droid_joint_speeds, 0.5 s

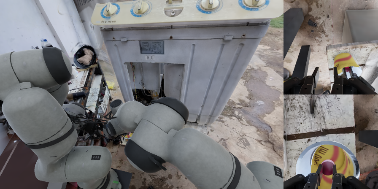R joints 73 54 -15 -95 21 147 138, 347 285 68, 0 -1 -100, -100 4 0, 23. L joints 15 11 25 -157 -52 138 -2, 262 414 155, 11 -49 -86, 99 3 11, 32. Camera -71 -36 967, 65 25 -72, 24 -96 -12

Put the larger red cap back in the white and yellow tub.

[-0.01, 0.07, 0.02, 0.04, 0.01, 0.03, 0.00, 1.00, 0.00, 0.00, 0.00, 0.00, 0.00, 0.00, 0.00, 0.63]
